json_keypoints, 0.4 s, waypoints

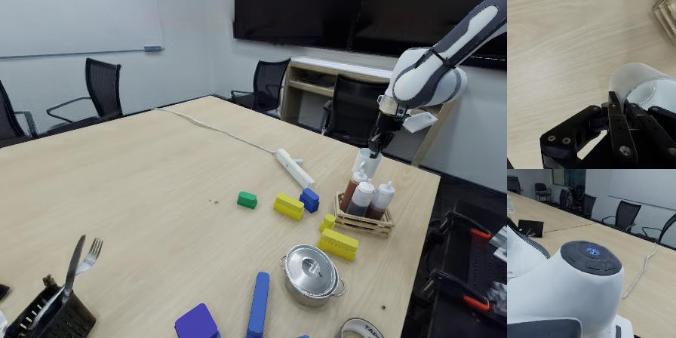R 464 -179 140, 0 0 -100, 24 97 0, 6. Camera 338 633 534, 54 -62 -57, -73 -68 5
{"arm": {"points": [464.4, -178.8, 260.5, 461.2, -191.5, 140.5, 467.3, -166.5, 140.5]}}

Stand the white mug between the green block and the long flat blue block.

{"arm": {"points": [536.6, -65.0, 302.3, 534.0, -75.0, 182.4, 538.8, -55.6, 182.3]}}
